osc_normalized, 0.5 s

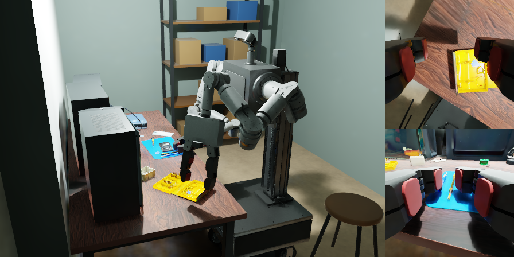R 380 -145 36, 96 21 -15, 22 -98 -1, 34. L 462 420 113, 18 15 -97, 50 -86 -4, 106. Camera 935 1680 852, -32 -88 -34, -94 34 0

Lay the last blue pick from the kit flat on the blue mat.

[-0.019, -0.017, 0.057, -0.003, 0.003, -0.005, 0.01, 0.000, 0.000, 0.000, 0.000, 0.000, 0.000, -1.00]
